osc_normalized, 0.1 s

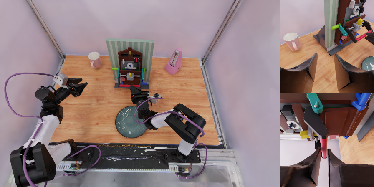R 351 -15 172, 99 15 -4, -4 -1 -100, 12. L 332 253 255, 80 -60 4, -60 -80 -1, 38. Camera -120 -49 917, 50 -1 -86, 1 -100 2

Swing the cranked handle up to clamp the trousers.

[0.000, 0.005, 0.001, 0.000, 0.000, 0.000, 0.73, 0.000, 0.000, 0.000, 0.000, 0.000, 0.000, 0.12]
